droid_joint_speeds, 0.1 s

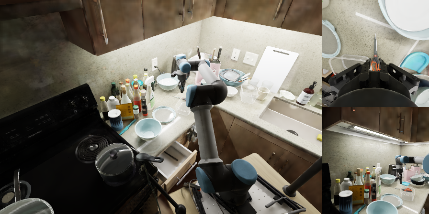R joints -200 -32 35 -84 -95 -59, 804 -168 92, -17 -4 -98, 63 -77 -8, 26. Camera -192 521 920, 69 -33 -65, -43 -90 0

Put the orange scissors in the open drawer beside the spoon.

[0.00, 0.01, 0.01, -0.02, 0.00, 0.00, 0.69]
